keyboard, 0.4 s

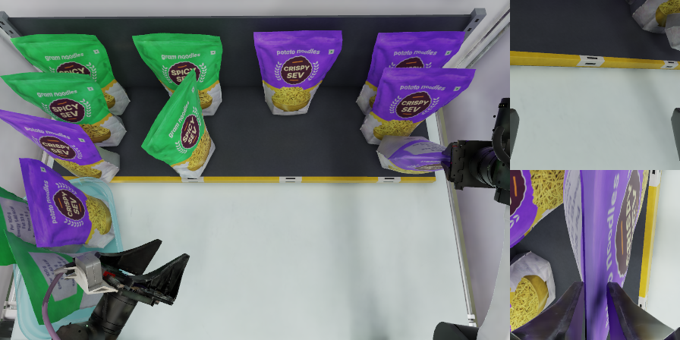R 352 592 220, 31 86 41, -1 44 -90, 13. L -176 655 60, 45 2 89, 74 -57 -36, 86. Camera 902, -1 95 32, 100 1 0

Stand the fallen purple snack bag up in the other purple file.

R> d1 r1 x13
